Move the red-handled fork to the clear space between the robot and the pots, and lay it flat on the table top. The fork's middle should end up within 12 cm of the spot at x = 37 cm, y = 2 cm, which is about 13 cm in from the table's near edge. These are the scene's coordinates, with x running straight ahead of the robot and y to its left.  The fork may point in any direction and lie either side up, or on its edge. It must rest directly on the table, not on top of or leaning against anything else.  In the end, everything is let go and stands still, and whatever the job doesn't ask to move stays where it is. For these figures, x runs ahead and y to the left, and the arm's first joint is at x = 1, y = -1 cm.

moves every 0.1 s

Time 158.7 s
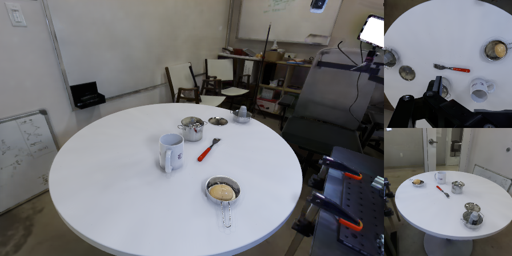C528 R560492356498598519455517412088e666433284

R495509505500495500460
R490519510499491499460
R483530516499485499462
R479537521498482498472
R480536521498482498482
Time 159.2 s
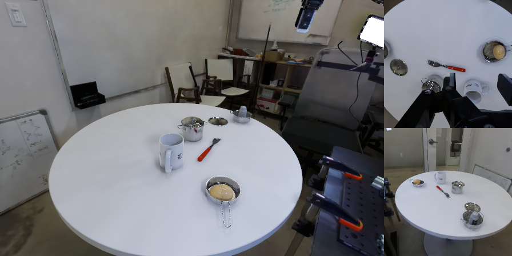C528 R556499358497598518464516408057e663430287

R480536522499481497492
R479537523499480497500
R480533521500481498500
R480535522499480498500
R479536522499480498500
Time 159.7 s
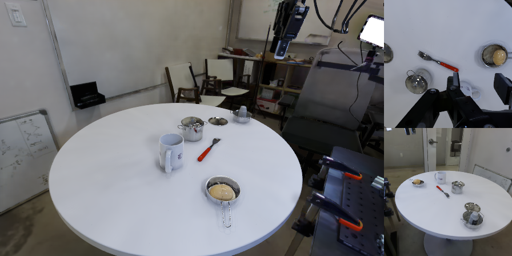C528 R549513366496599514487513402049e653424297

R481534521500481498500
R480536522500481498500
R479538522500480498500
R480534521500481498500
R480536522499480498500
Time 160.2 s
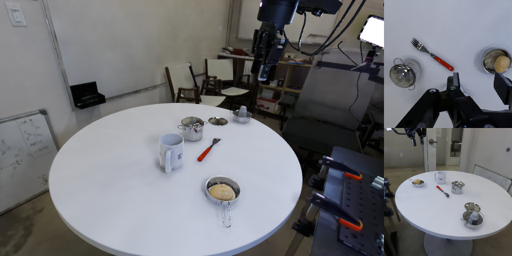C528 R543527372495599511510511401049e642420307

R478536523499480498500
R478532523500481498500
R477534524500481498500
R475536524499480498500
R476534522499481498500
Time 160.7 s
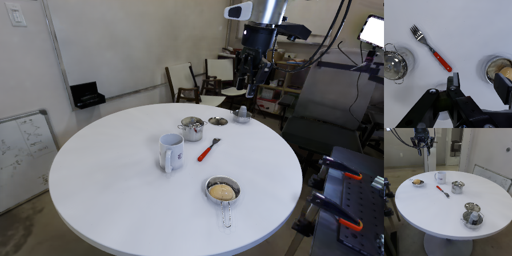C528 R538541378496600509533510406049e628419316

R475536522498481498500
R474538522498481499500
R475535520498482499500
R476537521498482499500
R475539521498481499500
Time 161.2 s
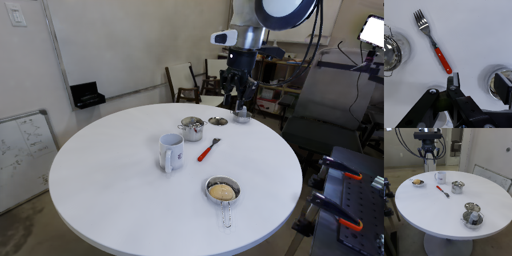C528 R532555384497600506553506416049e612422324

R476536520498482499500
R477539521498482499500
R477541523498481499500
R478538522499483500500
R479540522499482500500
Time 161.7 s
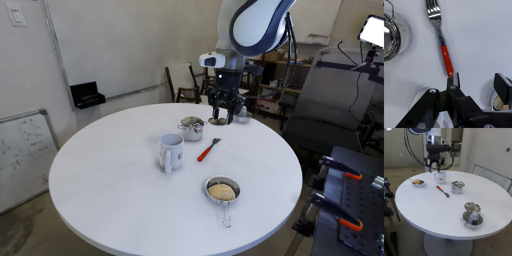C528 R526569389499600503571503430049e598429332

R478542521498481500500
R479539518498483500500
R480540517498485500500
R481537516498488501500
R483534514498490501500
